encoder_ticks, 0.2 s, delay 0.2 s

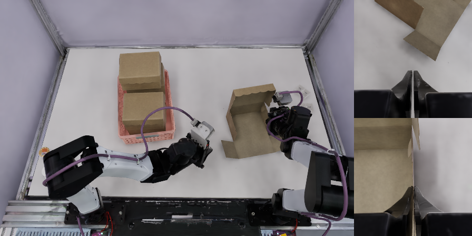R joints -9 77 22 22 -17 -10, 336 -314 55, 84 16 -52, 19 -98 0, 2. L joints -68 92 39 30 -17 -18, 200 -78 97, 60 -70 -39, -69 -70 18, 2. Camera -175 11 956, 50 2 -87, 1 -100 -2
1940,2926,2303,2296,1856,1929,2,1278,3098,2491,2386,1852,1844,2

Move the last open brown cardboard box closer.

1940,2923,2303,2296,1856,1929,30,1278,3098,2491,2386,1852,1844,3
